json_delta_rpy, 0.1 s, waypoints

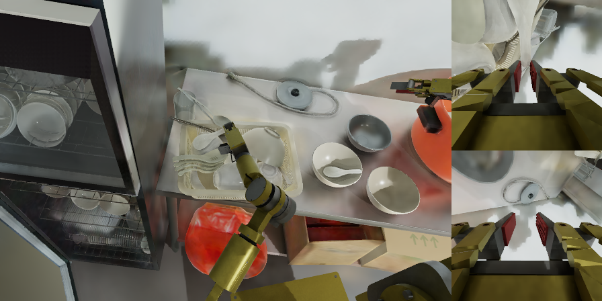R 640 -308 262, 69 43 -58, -7 84 54, 35. L 618 248 160, 87 -6 -49, 48 36 80, 14. Camera 38 465 939, 53 -20 -82, -20 -97 10

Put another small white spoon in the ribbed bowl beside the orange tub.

{"right": {"position": {"x": 0.5, "y": 0.0, "z": 1.0}, "rotation": {"roll": 0.3, "pitch": 0.0, "yaw": -0.2}, "grip": 0.43}, "left": {"position": {"x": 3.7, "y": -5.1, "z": 9.9}, "rotation": {"roll": -4.8, "pitch": -2.8, "yaw": 0.5}, "grip": 0.00}}
